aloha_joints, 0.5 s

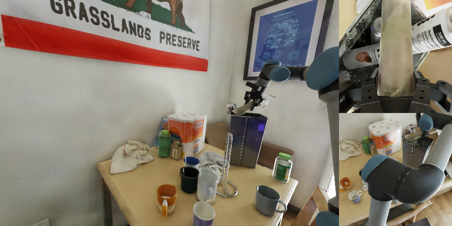R joints -231 -67 64 -102 -76 -125, 603 -430 408, 34 -3 -94, 91 -24 34, 43. Camera 196 585 540, 76 -61 -20, -62 -78 4
[-4.028, -1.165, 1.121, -1.773, -1.324, -2.178, 0.50]

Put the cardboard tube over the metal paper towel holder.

[-4.029, -1.159, 1.019, -1.682, -1.323, -2.177, 0.30]
